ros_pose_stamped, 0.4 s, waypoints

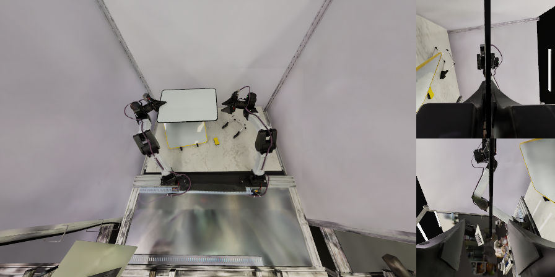R 445 -74 346, 15 99 4, 9 2 -100, 63. L 491 357 348, 63 -78 8, -11 1 99, 4. Camera -165 16 949, 50 2 -86, 1 -100 -2
right_pose: {position: {x: 0.4454, y: -0.0737, z: 0.3461}, orientation: {x: -0.693, y: 0.021, z: -0.083, w: 0.715}}
right_gripper: {position: 0.0628}
left_pose: {position: {x: 0.4910, y: 0.3575, z: 0.3477}, orientation: {x: 0.649, y: 0.199, z: 0.273, w: 0.681}}
left_gripper: {position: 0.0041}

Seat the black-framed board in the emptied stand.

right_pose: {position: {x: 0.4542, y: -0.0260, z: 0.3463}, orientation: {x: -0.694, y: 0.023, z: -0.083, w: 0.715}}
right_gripper: {position: 0.0497}
left_pose: {position: {x: 0.4910, y: 0.3575, z: 0.3478}, orientation: {x: 0.649, y: 0.199, z: 0.273, w: 0.681}}
left_gripper: {position: 0.0000}
